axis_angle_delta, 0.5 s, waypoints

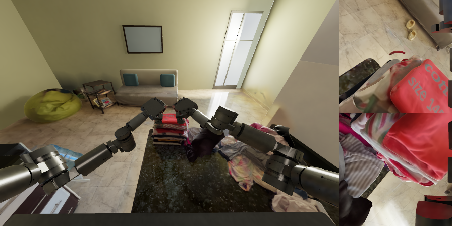R 635 -88 298, 27 -11 -96, -96 -3 -27, 43, tips -59 -65 138, -68 -114 135, -45 -133 135, -5 -90 64. L 643 74 301, 30 8 -95, 95 -17 28, 44, tips -59 83 128, -63 132 123, -41 159 128, -11 105 33. Base. Camera 50 1 724, 83 -1 -56, -1 -100 0

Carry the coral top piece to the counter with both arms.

right position: 3.3 -1.2 -6.4; rotation: 0.17 -0.69 0.71 0.8; gripper: 4.5; index: 0.0 0.0 0.0; middle: 0.0 0.1 0.0; ring: 0.0 0.0 0.0
left position: 3.2 -1.3 -6.7; rotation: 0.40 0.32 -0.86 0.7; gripper: 4.5; thumb: 0.0 0.1 -0.1; index: 0.0 0.0 0.0; middle: 0.0 0.0 0.0; ring: 0.0 0.0 0.0
base: 0.0 0.1 -0.1
